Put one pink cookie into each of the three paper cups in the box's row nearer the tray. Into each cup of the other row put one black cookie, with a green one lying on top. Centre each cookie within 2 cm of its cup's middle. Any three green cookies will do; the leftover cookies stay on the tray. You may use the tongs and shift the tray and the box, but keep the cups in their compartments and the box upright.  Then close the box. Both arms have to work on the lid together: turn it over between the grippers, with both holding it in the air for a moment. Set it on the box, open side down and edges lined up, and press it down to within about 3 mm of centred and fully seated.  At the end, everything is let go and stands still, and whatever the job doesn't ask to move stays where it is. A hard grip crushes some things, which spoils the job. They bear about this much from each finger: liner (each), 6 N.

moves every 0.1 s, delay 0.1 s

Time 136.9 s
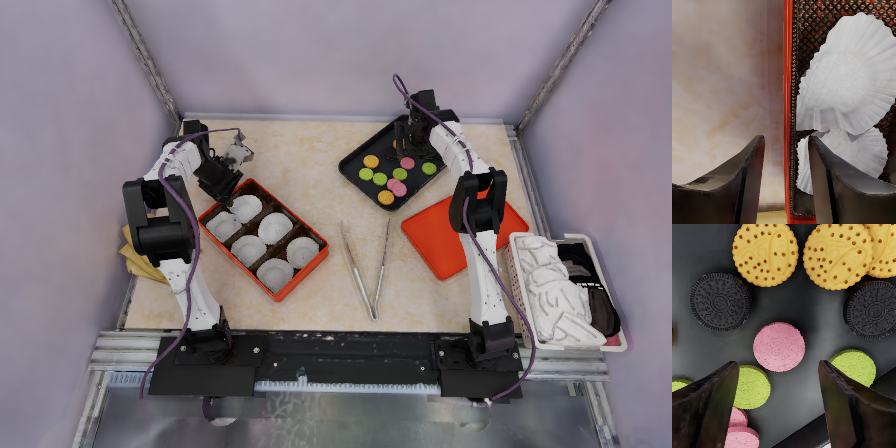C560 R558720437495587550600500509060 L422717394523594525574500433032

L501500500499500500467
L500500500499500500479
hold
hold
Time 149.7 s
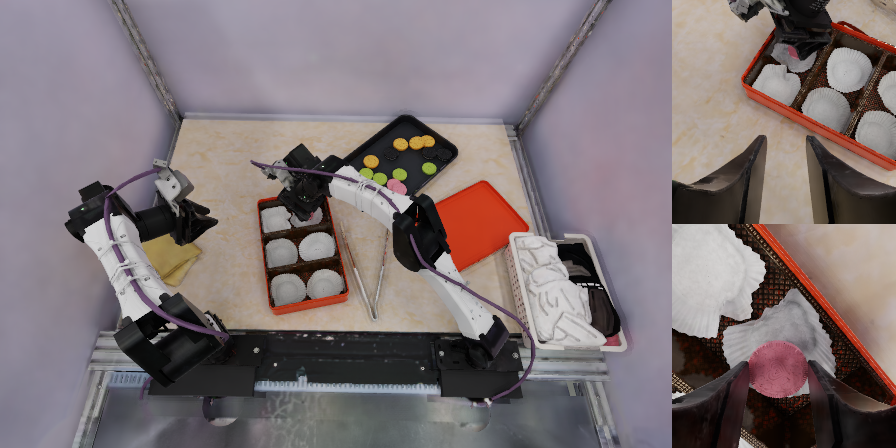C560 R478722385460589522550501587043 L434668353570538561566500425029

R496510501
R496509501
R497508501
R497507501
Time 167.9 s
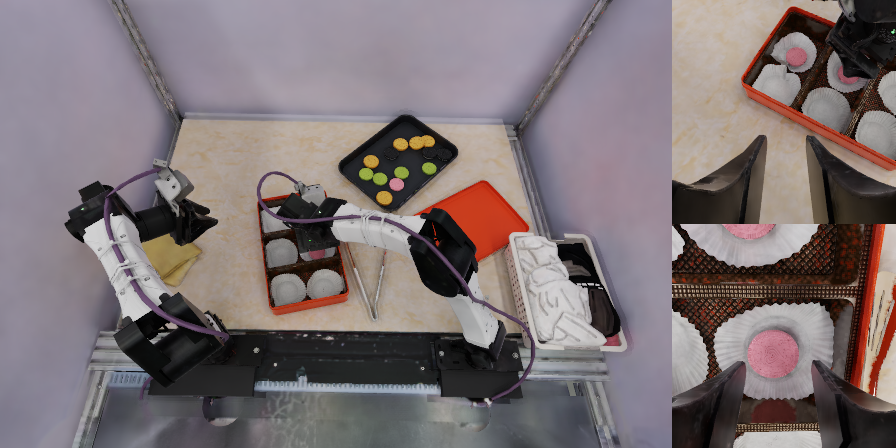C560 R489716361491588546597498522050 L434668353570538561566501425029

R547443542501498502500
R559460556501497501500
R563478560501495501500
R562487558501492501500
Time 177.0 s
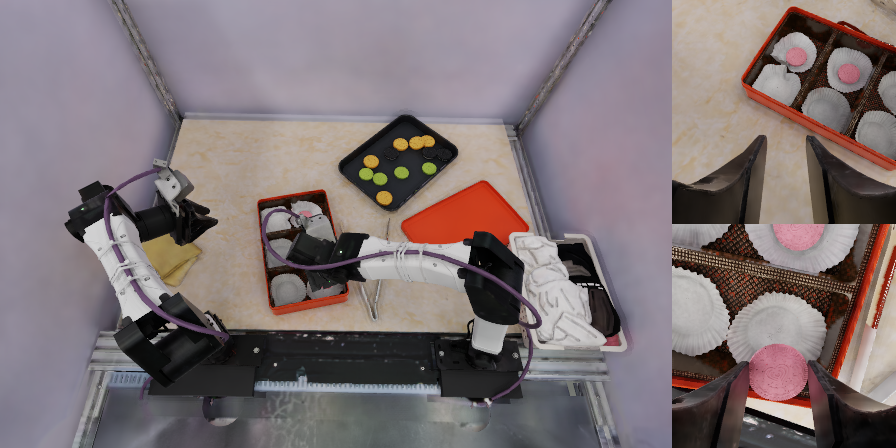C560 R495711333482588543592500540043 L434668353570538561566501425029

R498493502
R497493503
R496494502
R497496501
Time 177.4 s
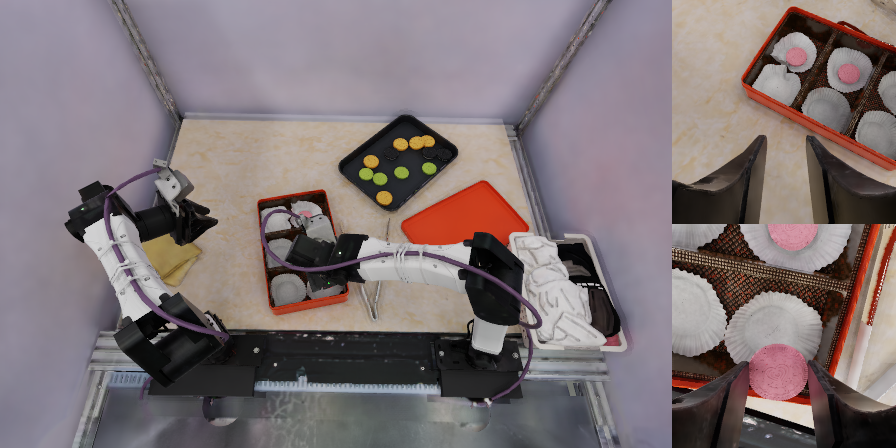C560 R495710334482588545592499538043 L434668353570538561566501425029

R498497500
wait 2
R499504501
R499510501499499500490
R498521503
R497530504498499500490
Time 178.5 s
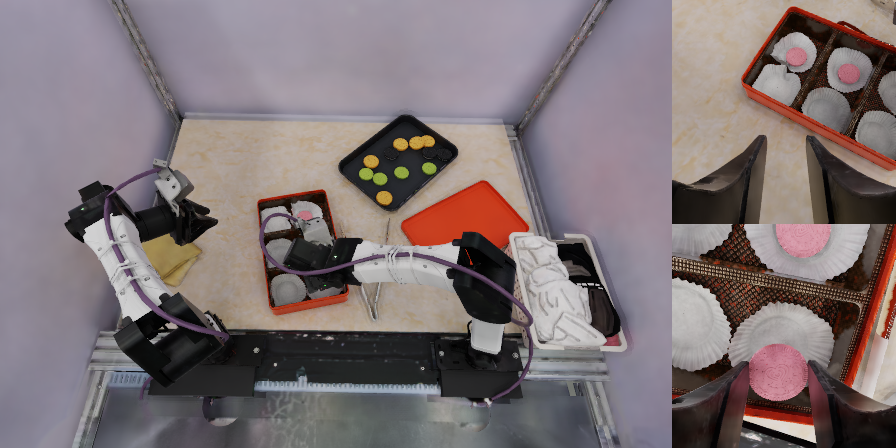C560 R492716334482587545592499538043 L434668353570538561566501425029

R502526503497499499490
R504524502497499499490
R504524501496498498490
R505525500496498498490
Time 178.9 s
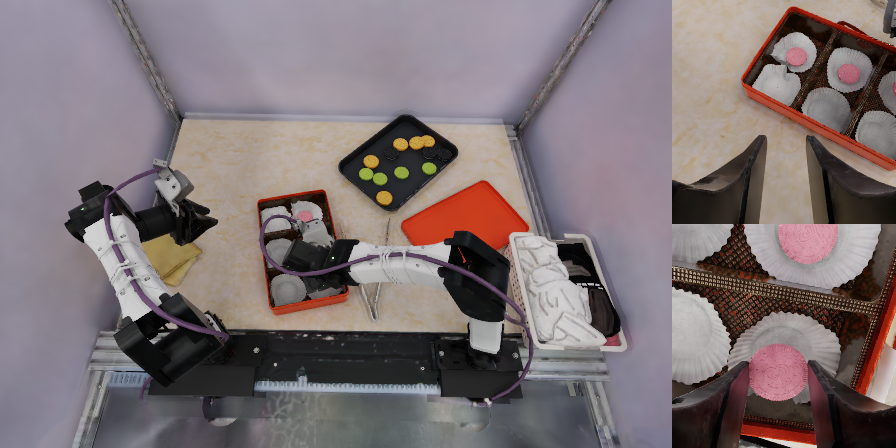C560 R491718335481587545593500538043 L434668353570538561566501425029

R505524500496498498490
R506523500497499498490
R506522499497499498490
R506520500497499498490
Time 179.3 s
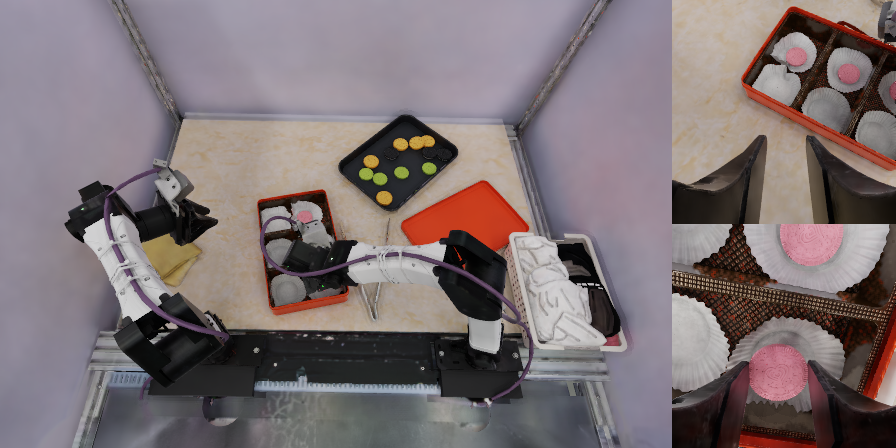C560 R491721335481588545592501538043 L434668353570538561566501425029

R507519500497499498490
R507518499497499498490
R508517499497499497490
R508516499497499497490
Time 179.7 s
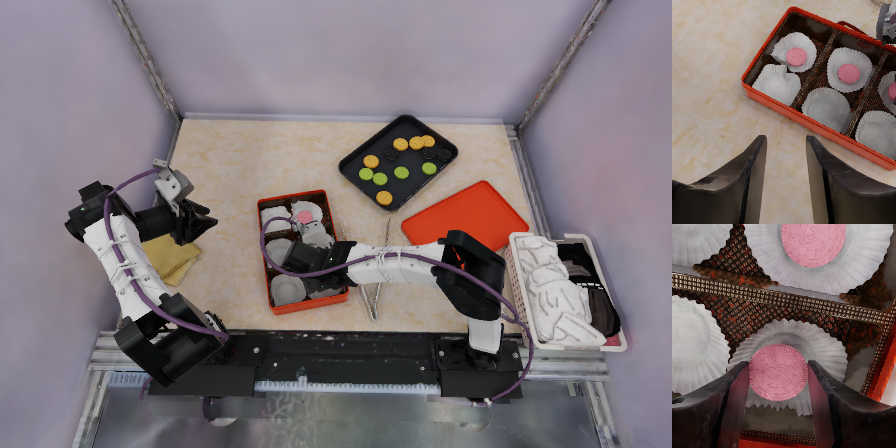C560 R491721336481587545592501538043 L434668353570538561566501425029

R508516499497499497490
R507515499497499498490
R504510499498499499490
R500503500
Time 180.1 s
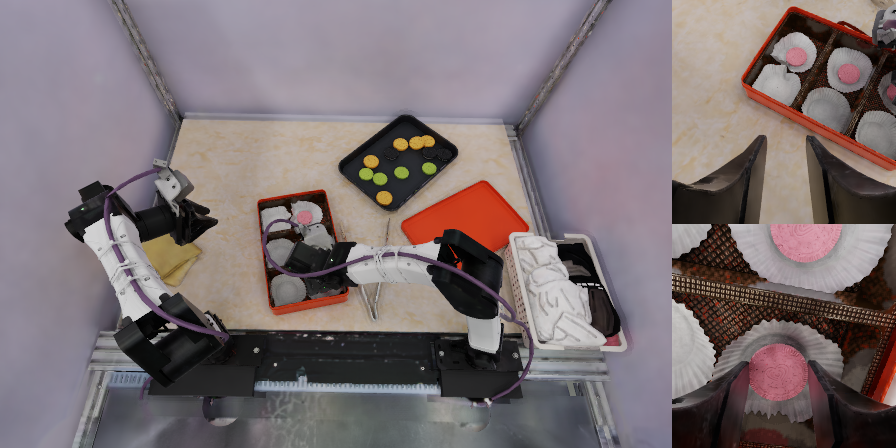C560 R493726335483589542592499538043 L434668353570538561566501425029

R497499500
R498498500
hold
hold
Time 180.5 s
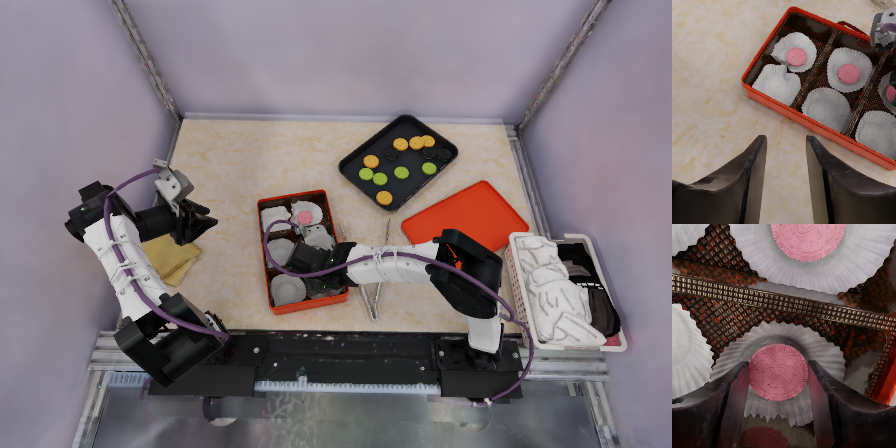C560 R493726335482589542592500539043 L434668353570538561566501425029

hold
R500499500500500500514
R500499500500500500507
R500498500500500500505
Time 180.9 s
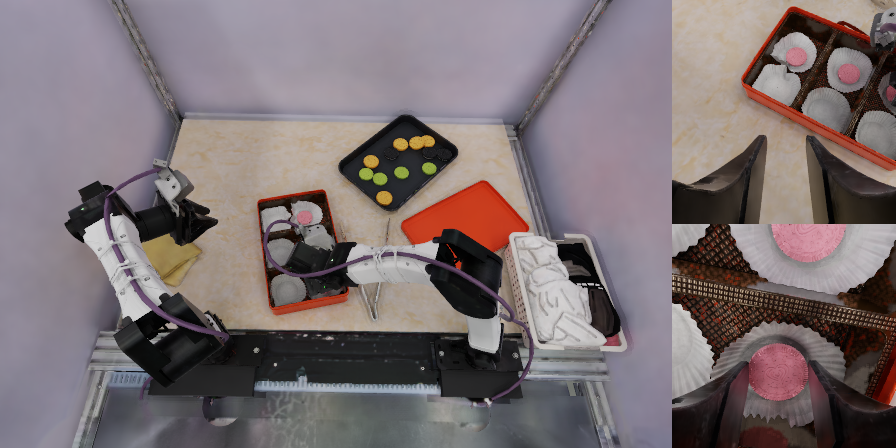C560 R493726335482589542592500539048 L434668353570538561566501425029

R500499500
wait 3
R501497500
R501495499
R501482498
R502469496
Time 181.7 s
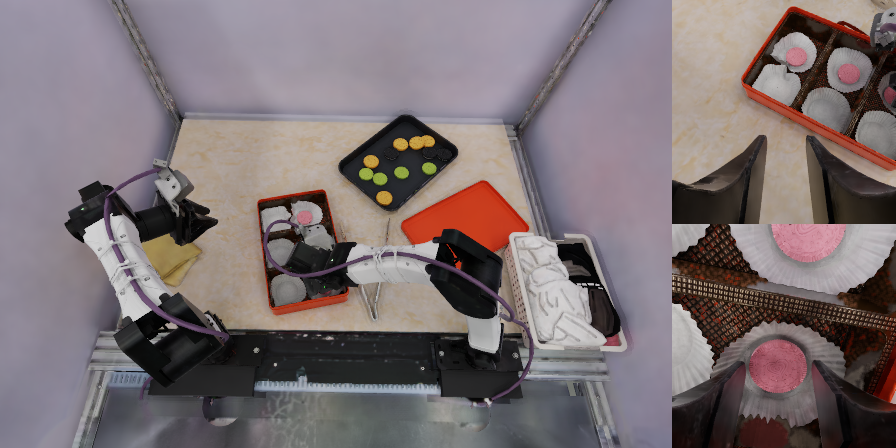C560 R493726335482589542592500539050 L434668353570538561566501425029

R505449500
R504430506501502502500
R509428525503504504500
R518437540504505504500
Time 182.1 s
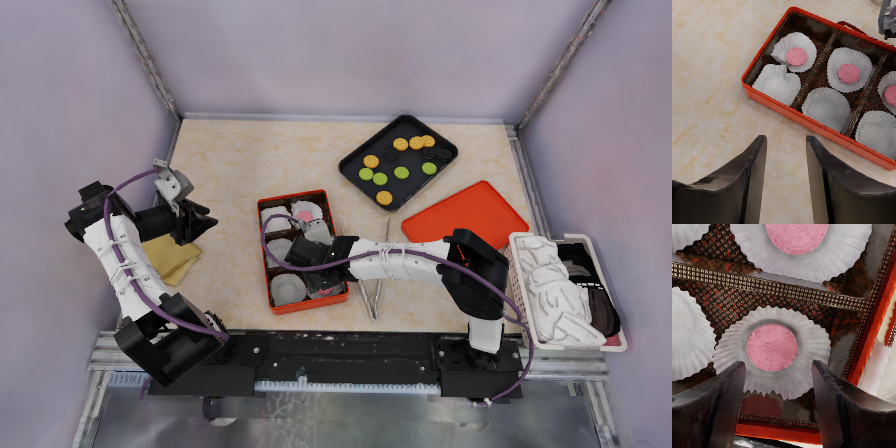C560 R494716336483589541592499539050 L434668353570538561566501425029

R533460561504508501500
R539476573504508499500
R538483578505508500500
R534485580507507502500
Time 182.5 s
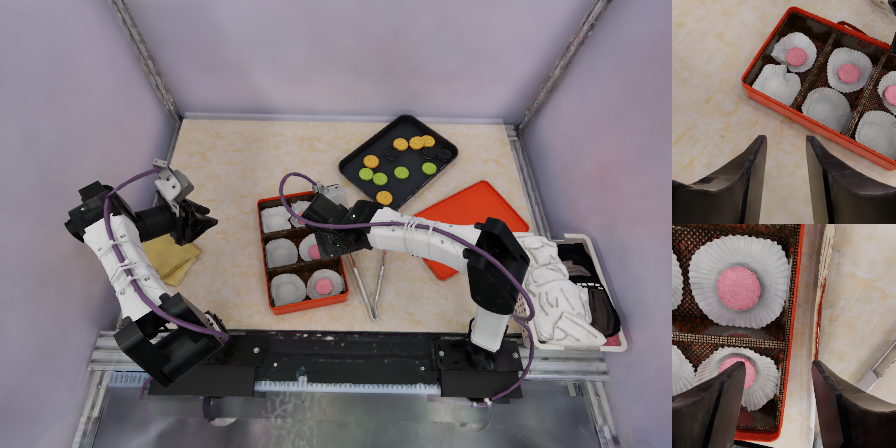C560 R506706358488588547596499527050 L434668353570538561566501425029

R529489580508506503500
R526493583509506504500
R524498585509506503500
R525500586509506503500
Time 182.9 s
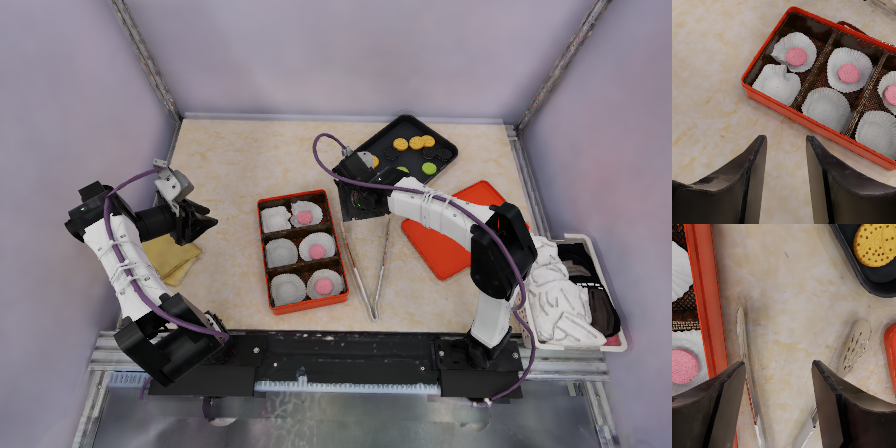C560 R517705378493585552599498517050 L434668353570538561566501425029

R526499587510506503500
R526497588510507503500
R527496589511507503500
R527496590511507503500
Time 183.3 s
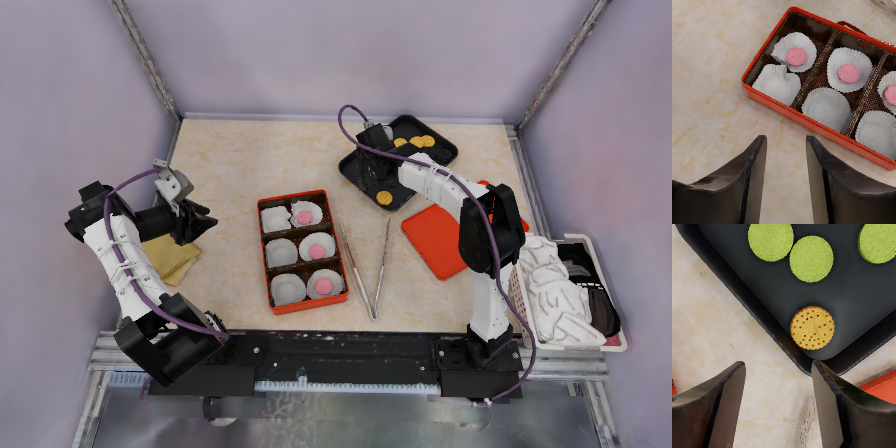C560 R529707404499582557600497506050 L434668353570538561566501425029

R528502586510507503500
R528506583509507503500
R525516573507505502500
R522525564505503502500
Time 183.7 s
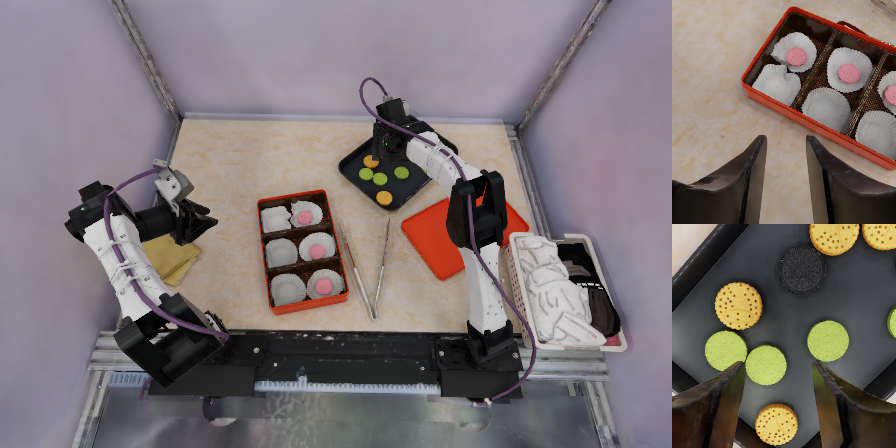C560 R542710433504576565600499495050 L434668353570538561566501425029

R514526542
R508523527
R502513513
R497501511502497501500
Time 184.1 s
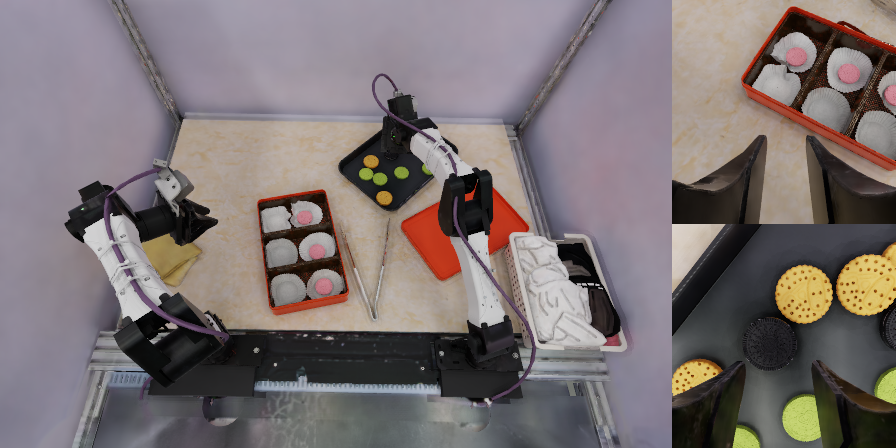C560 R548720444506576564600499492050 L434668353570538561566501425029

R495495509503498501500
R496494507503498501500
R496496506
R497498505
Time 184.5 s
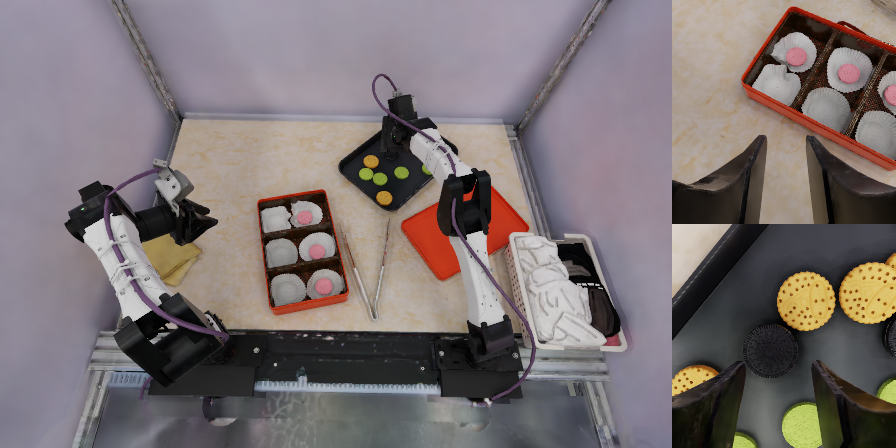C560 R548720445505576565600499494050 L434668353570538561566501425029

R497497505
R497497505
R497497505
R497497505
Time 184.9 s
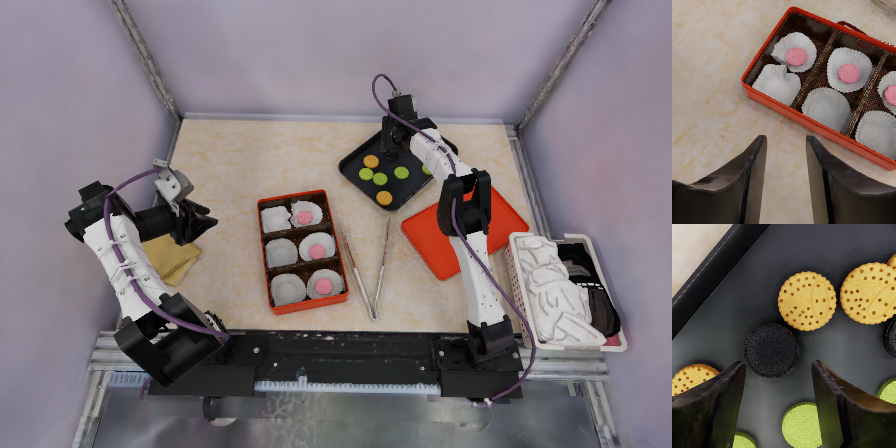C560 R547720445504576565600499494050 L434668353570538561566501425029

R498498505
R499498504
R499498503
R499498502
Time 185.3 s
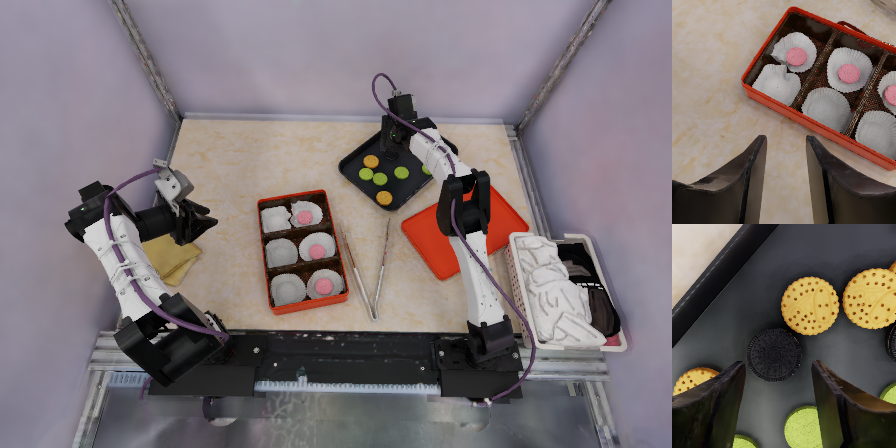C560 R547719446504575566600500495050 L434668353570538561566501425029

hold
hold
hold
hold
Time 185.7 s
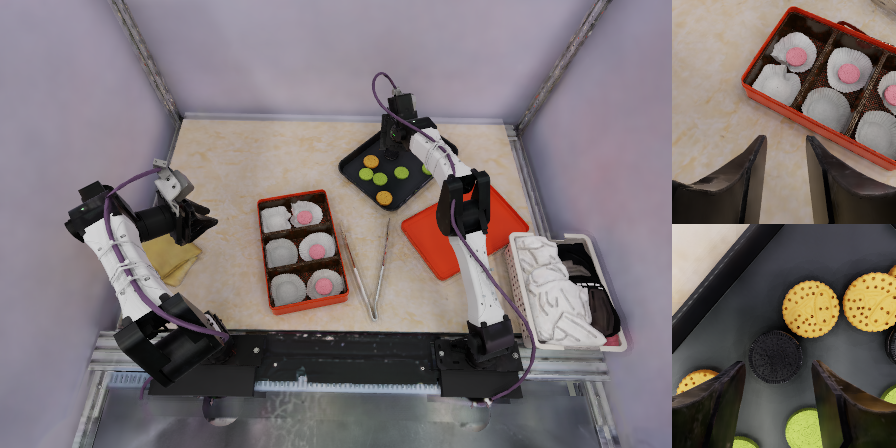C560 R547719446503574567600500495050 L434668353570538561566501425029

R500504500500501500512
R500508500500501500512
R499512501500501500509
R499515500
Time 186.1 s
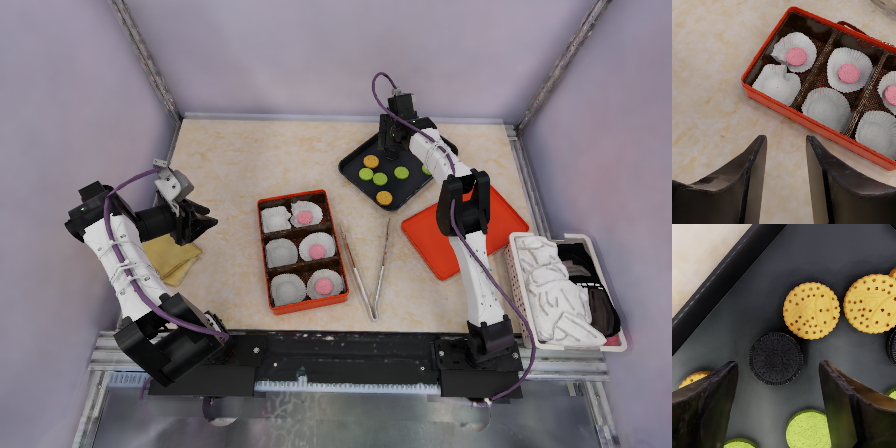C560 R546719447503574568600501495061 L434668353570538561566501425029

R499518499
R500518498
R500518497
R500518497
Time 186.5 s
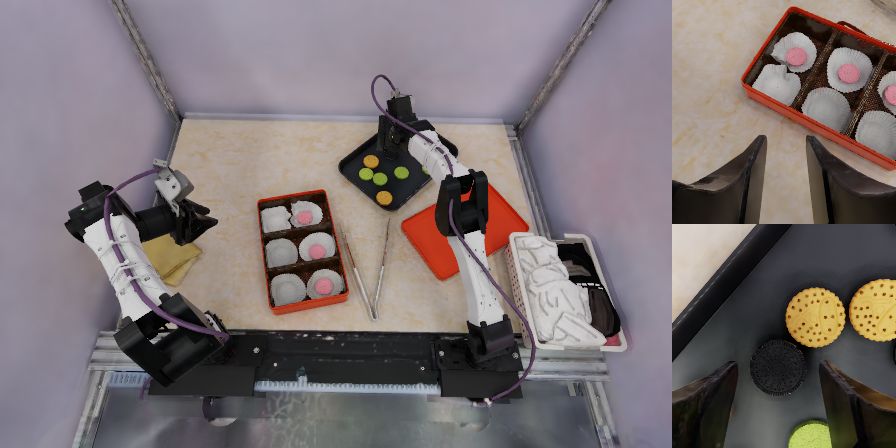C560 R546722448503573568600501495061 L434668353570538561566501425029

R500516496
R500516495
R500515494497500499500
R501514494497500499500
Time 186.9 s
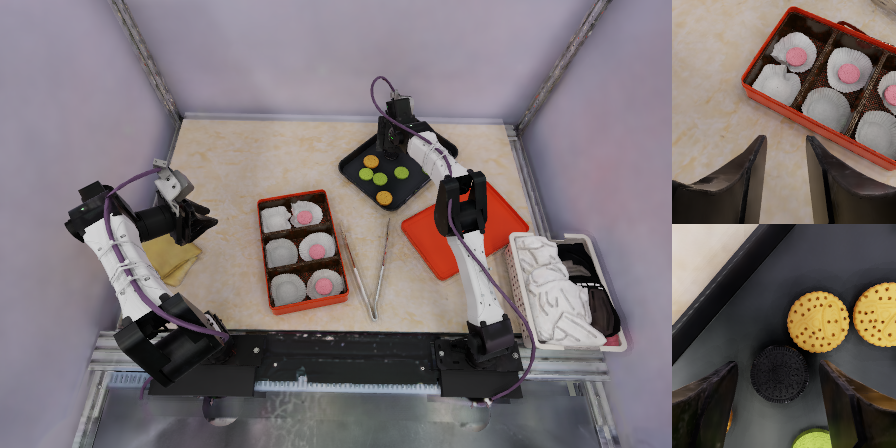C560 R546723449503572569600501495061 L434668353570538561566501425029

R501515493496500499500
R501514493496500499500
R501513493496500499500
R501511493497500499500
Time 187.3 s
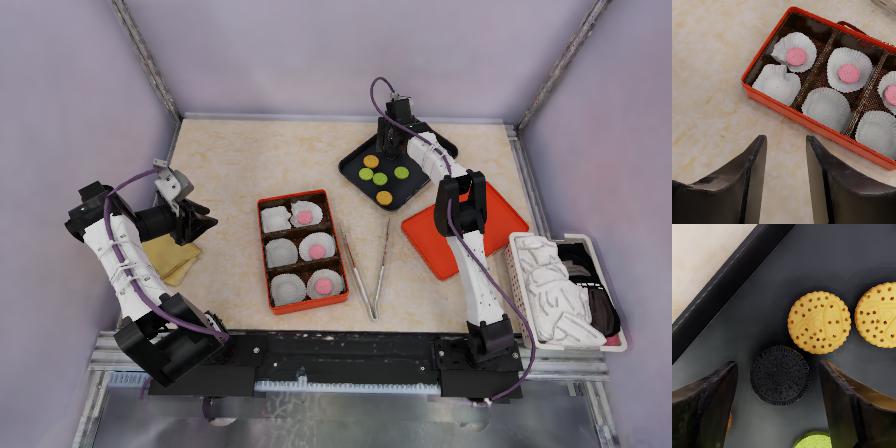C560 R546724449503573569600501495061 L434668353570538561566501425029

R501509494
R501508494
R500501497
R499498499
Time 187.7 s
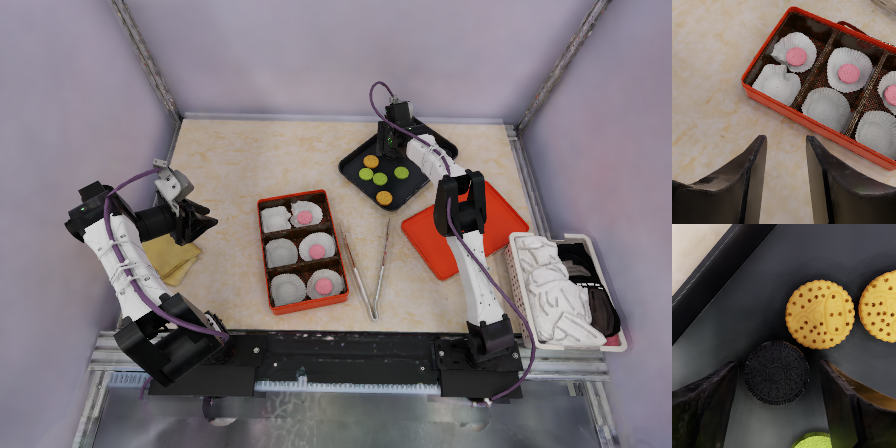C560 R546727447504574567600500495061 L434668353570538561566501425029

R499498499
R500498499500501500473
R500498499500500500473
R499498499500500500480
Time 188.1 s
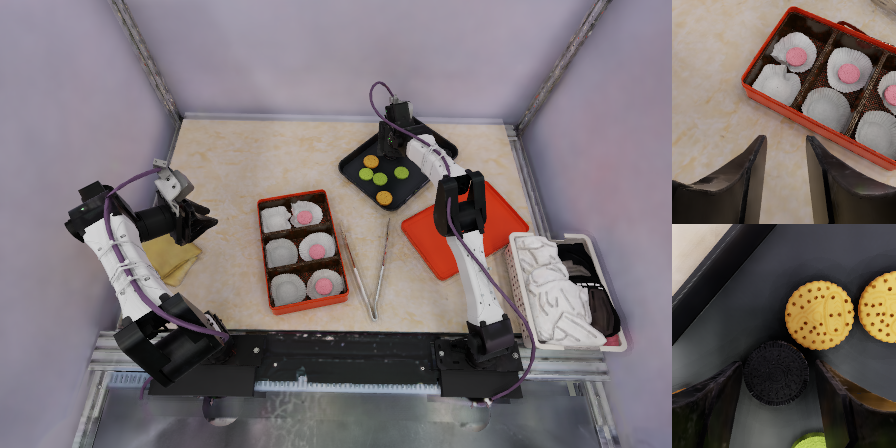C560 R546727447504574567600500495050 L434668353570538561566501425029

R499498498500500500490
R499498498499500500490
R499498498499500500490
R499498498
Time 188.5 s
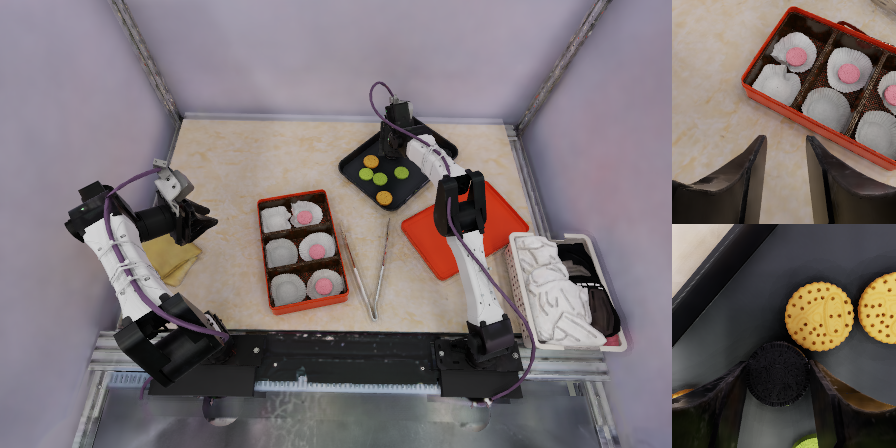C560 R546727447504574567600500494045 L434668353570538561566501425029

R499498498
R499492498
R499487498500500500490
R498469497502500500490
R497452497504499500490
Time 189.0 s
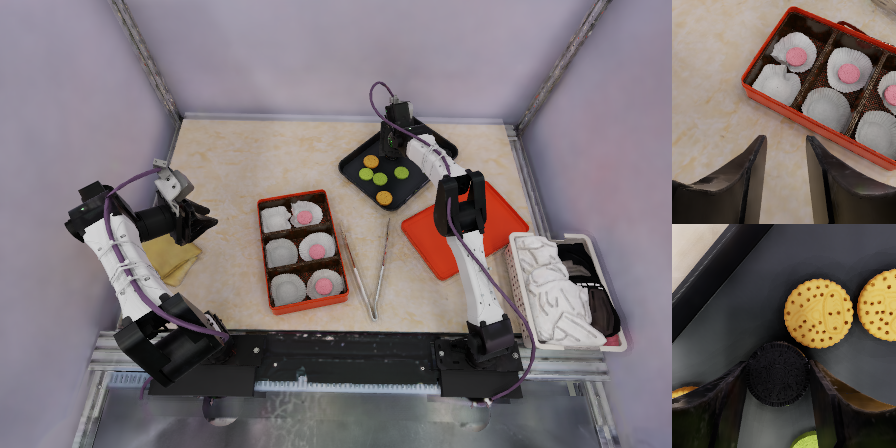C560 R546727447504575566600500494045 L434668353570538561566501425029

R488432491505496500490
R479412489508493501490
R463404482510488502490
R450405474510483502490
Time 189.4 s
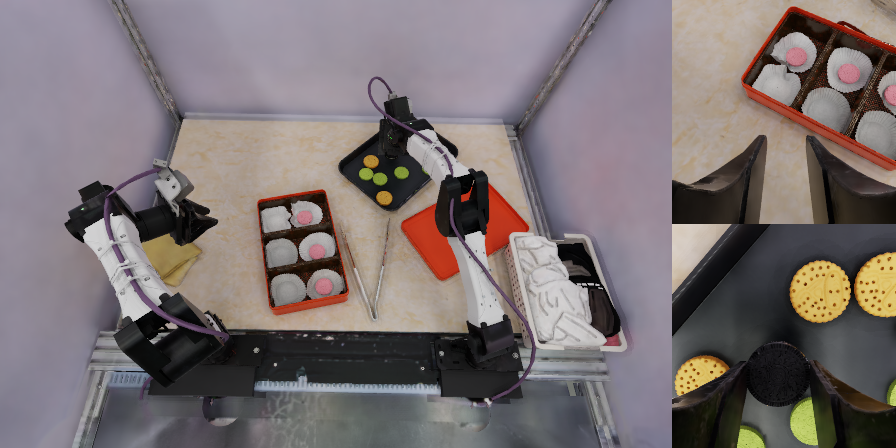C560 R543715441502576565600499498045 L434668353570538561566501425029

R438423464508477502490
R433446455504474501490
R431474448500472499490
R430488447499471499490
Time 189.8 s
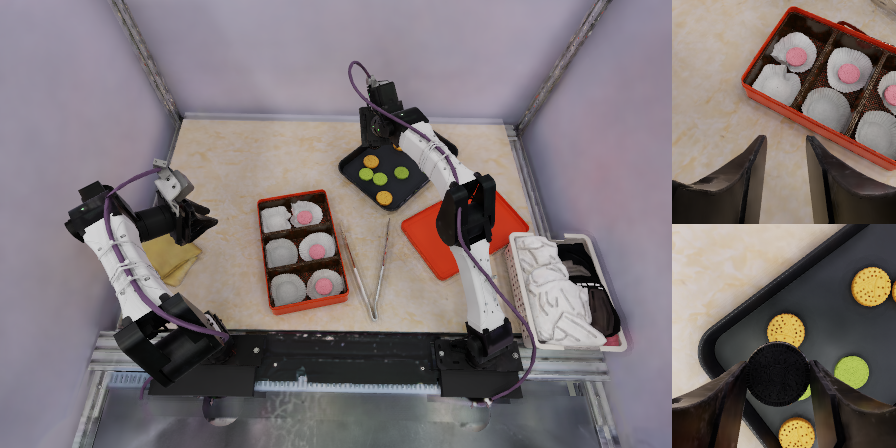C560 R522696429485573567598500521045 L434668353570538561566501425029

R429494447499471499490
R428489448501470500490
R427482450503470502490
R427479449503470502490
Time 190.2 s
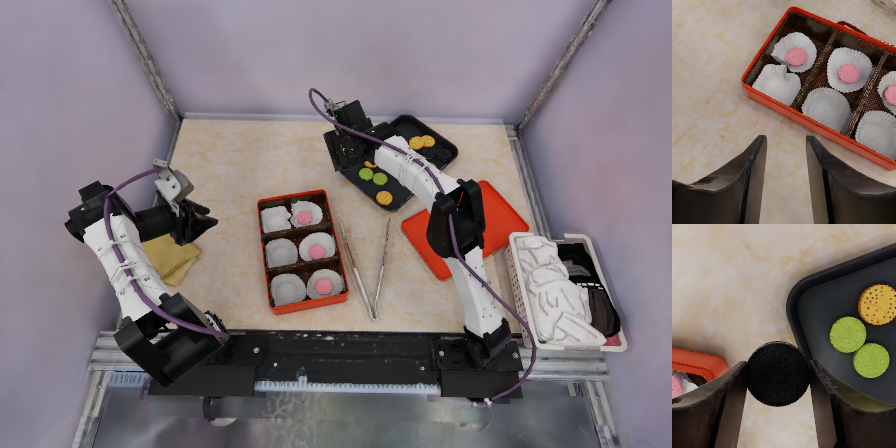C560 R500701411470577556588500548045 L434668353570538561566501425029

R428479449503470503490
R427481449502471503490
R427489453502471503490
R428505456502472502490
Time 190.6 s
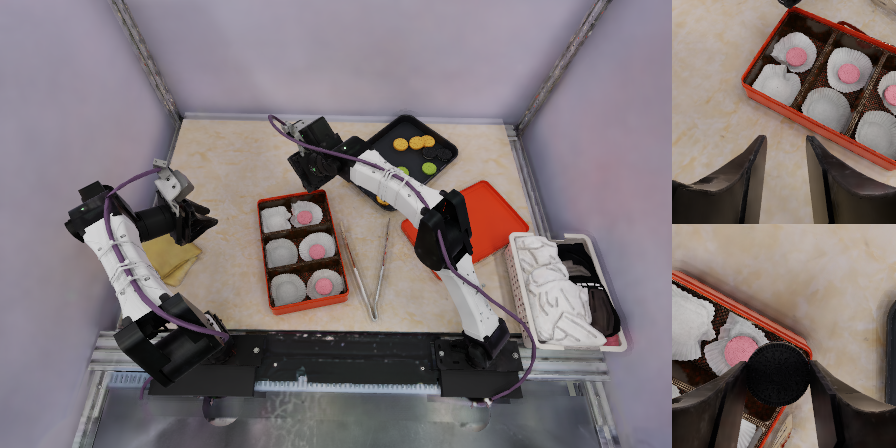C560 R478695394454576546571501571045 L434668353570538561566501425029

R441528461500476499490
R454542466498479497490
R469534479499485498490
R477518492501490501490
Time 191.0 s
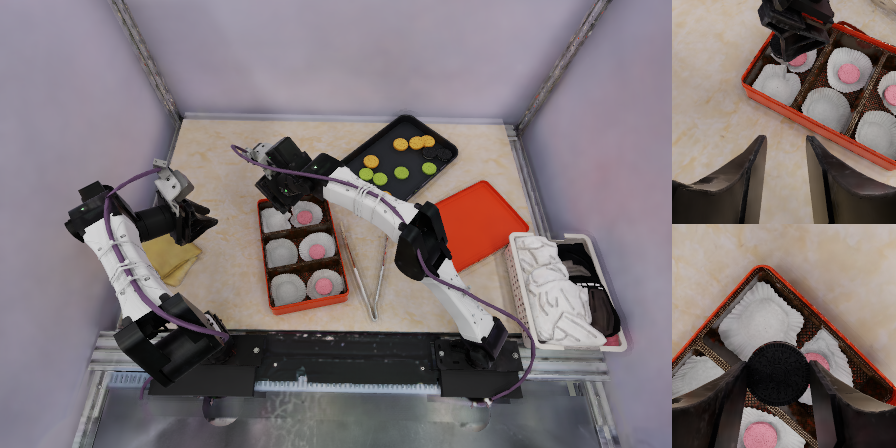C560 R463704381448578534555501583045 L434668353570538561566501425029

R483503501503494504490
R484495504504495505490
R485495504503496505490
R486495505503496505490
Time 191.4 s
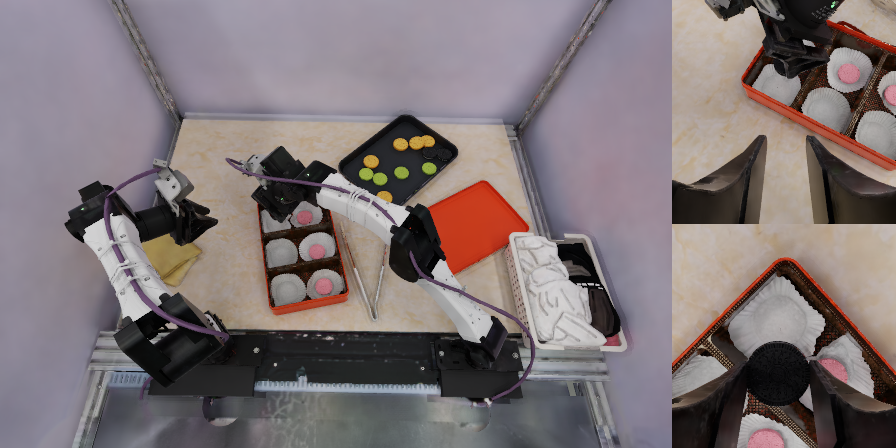C560 R461708379448580530552501586045 L434668353570538561566501425029

R486495505503497505490
R487497504503497504490
R488498505503497504490
R489498504503497503490
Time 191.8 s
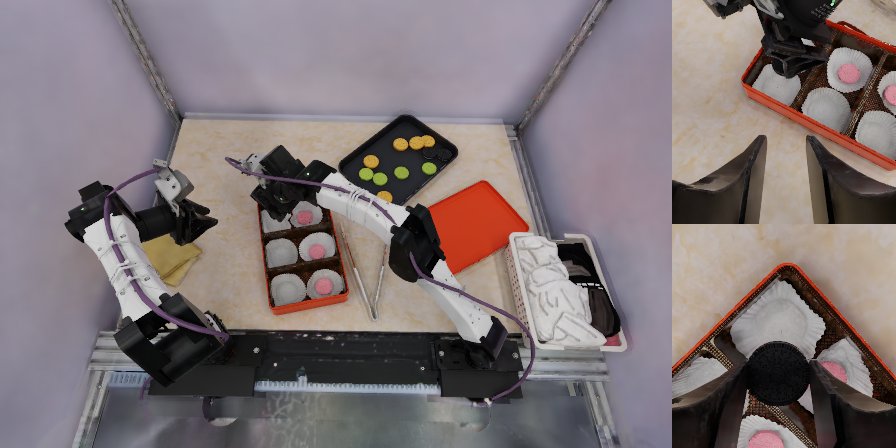C560 R460707379447579530551501586045 L434668353570538561566501425029

R491499503502498503490
R494498502
R496497501
R499498501
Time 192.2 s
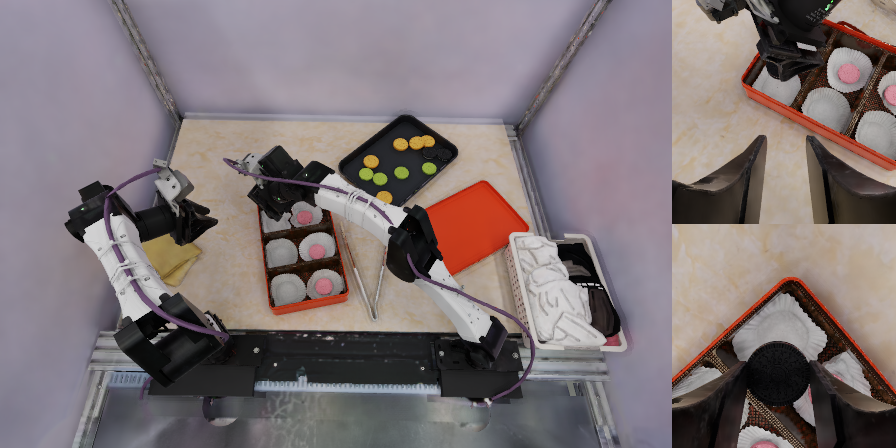C560 R458707380444577530549501587045 L434668353570538561566501425029

hold
hold
hold
hold
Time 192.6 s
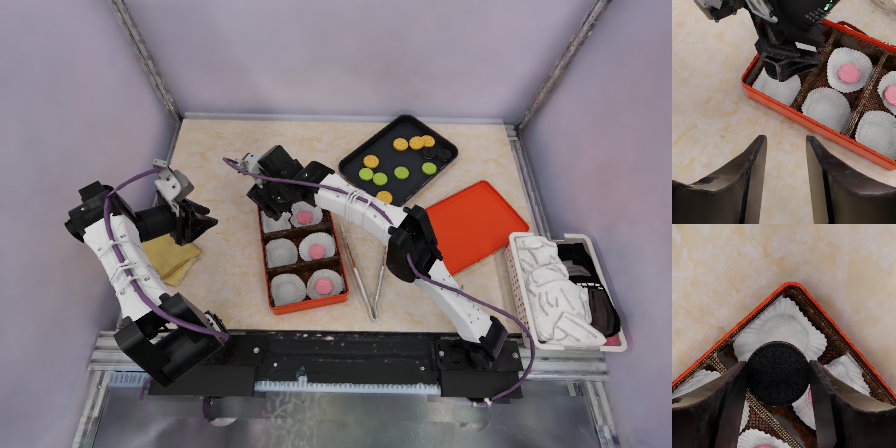C560 R457707380443576531548501587045 L434668353570538561566501425029

R501506500
R500512500499501498490
R499520501
R500527500498501496490
R499530501498501496490
R500526500498501497490
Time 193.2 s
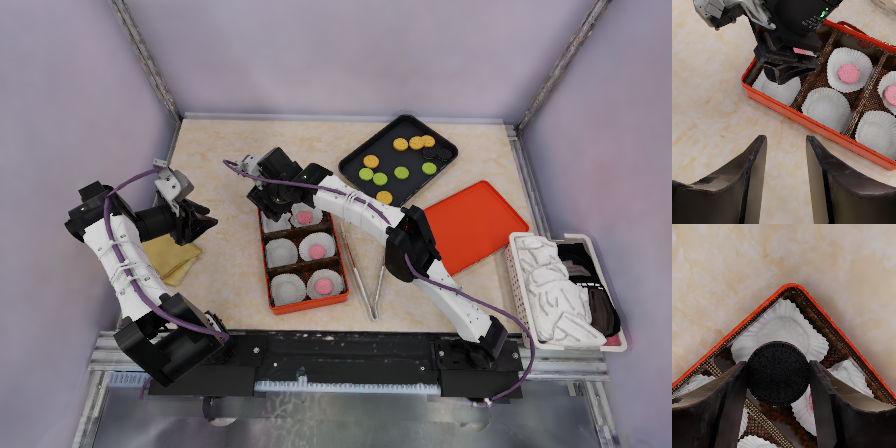C560 R457711381444577530548501587045 L434668353570538561566501425029

R499519501
R498511502500501499490
R498511502
R500513501
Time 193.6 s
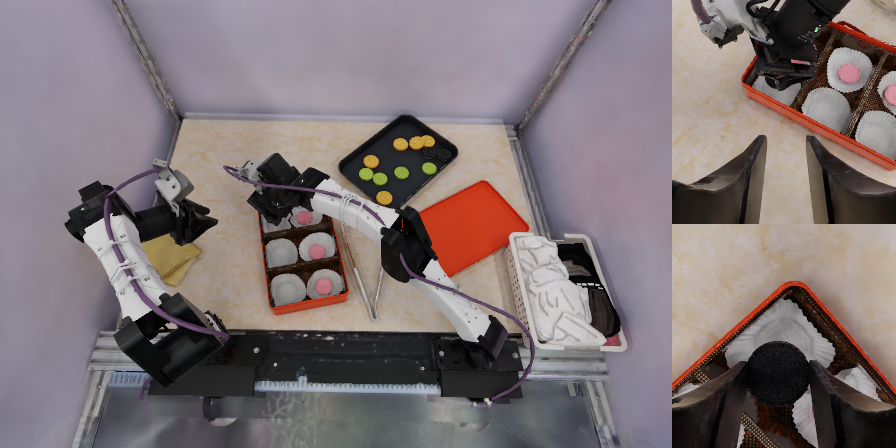C560 R457716381445578529548501587045 L434668353570538561566501425029

R500513500
R500511501
R499509501
R500510501500501498490
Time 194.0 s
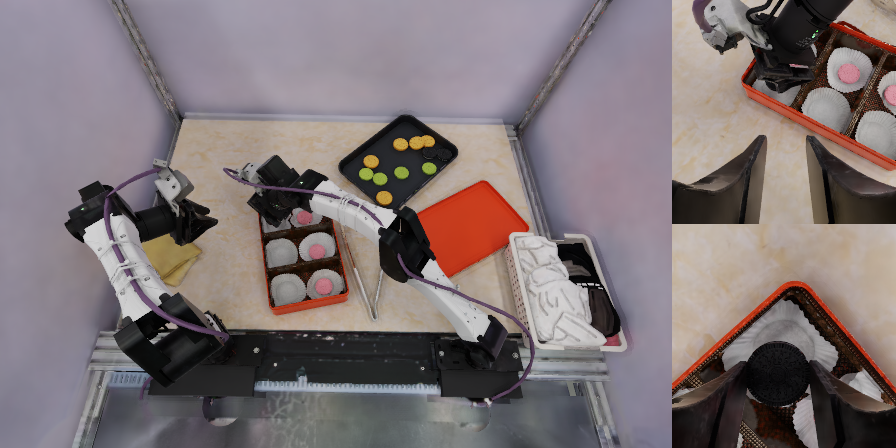C560 R456718381446579529548501587045 L434668353570538561566501425029

R502511500
R502511499499501497490
R503508499
R503504499
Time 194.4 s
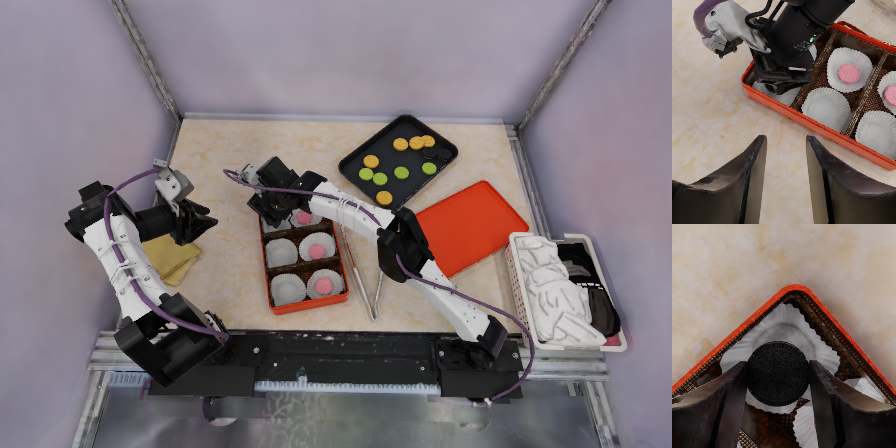C560 R456720381446579529548501588045 L434668353570538561566501425029

R503503499
R503503500
R502503499
R502503499
R503503499
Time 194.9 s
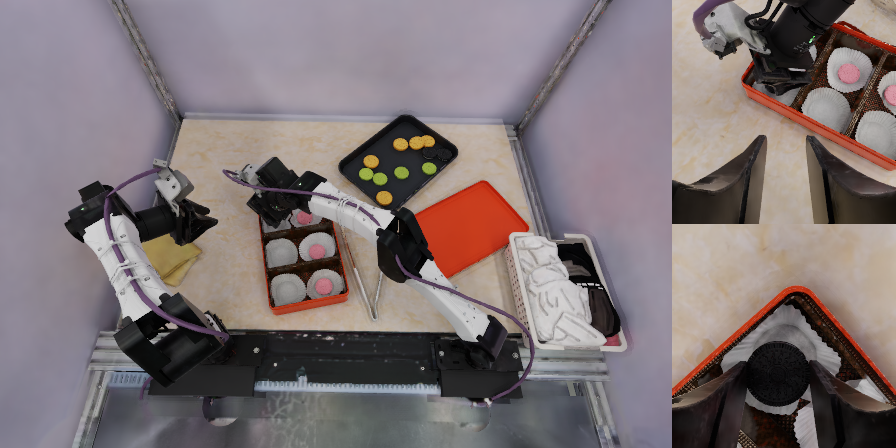C560 R456720381446579529548501588045 L434668353570538561566501425029

R503503499
R502502500
hold
hold
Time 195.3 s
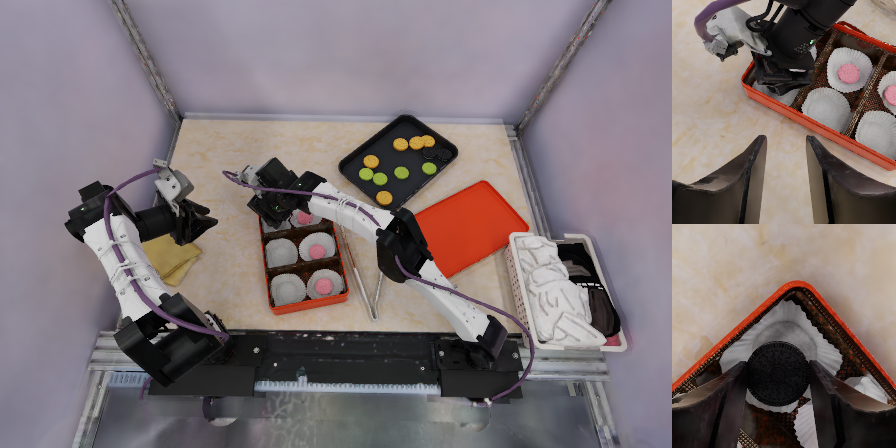C560 R456720381447580529549501587045 L434668353570538561566501425029

hold
R500500500500500500514
R500500500500500500506
hold
hold
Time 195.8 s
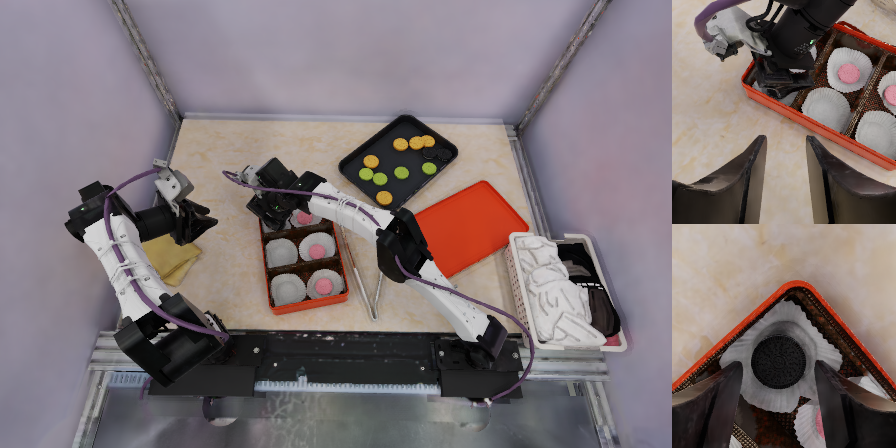C560 R456720381447580529549501587053 L434668353570538561566501425029

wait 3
R500498500
R500496500
R502483499501500502500
R503470499502500504500
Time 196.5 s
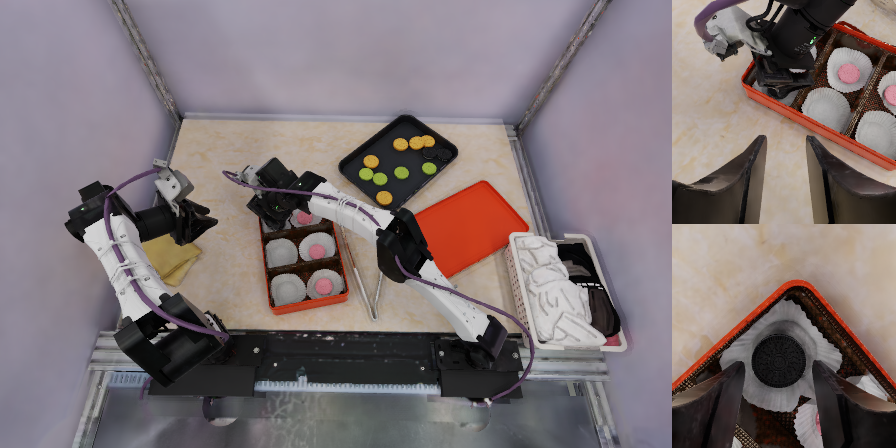C560 R456720381447580529549501587051 L434668353570538561566501425029

R508450499503500506500
R512426501505500509500
R522410514507502512500
R534406526508503513500
